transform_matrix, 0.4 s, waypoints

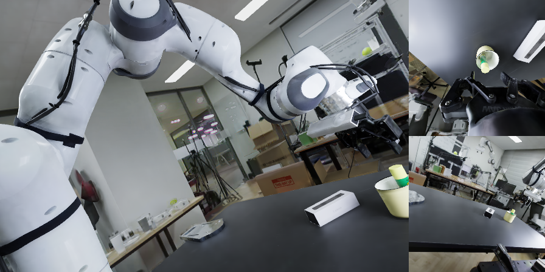R 664 -312 172, 25 -12 -96, 43 90 0, 73. Camera -64 -460 381, 72 70 6, 65 -63 -44
matrix: -0.868 0.428 0.253 0.664 0.412 0.904 -0.116 -0.312 -0.278 0.004 -0.961 0.172; gripper: 0.073

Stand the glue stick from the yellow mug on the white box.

matrix: -0.868 0.429 0.251 0.682 0.413 0.903 -0.117 -0.317 -0.277 0.002 -0.961 0.120
